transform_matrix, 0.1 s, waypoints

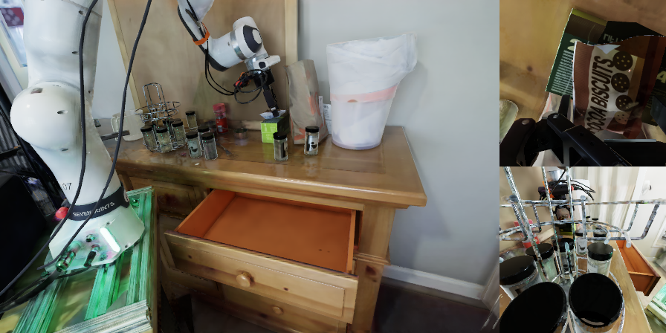R 600 274 99, 24 -20 -95, 45 89 -7, 79. Camera 208 -588 357, 25 85 -45, 94 -33 -10
matrix: -0.861 0.447 0.243 0.600 0.406 0.892 -0.201 0.274 -0.306 -0.074 -0.949 0.099; gripper: 0.079

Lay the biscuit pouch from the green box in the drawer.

matrix: -0.863 0.444 0.241 0.598 0.402 0.892 -0.206 0.274 -0.306 -0.081 -0.948 0.106; gripper: 0.062
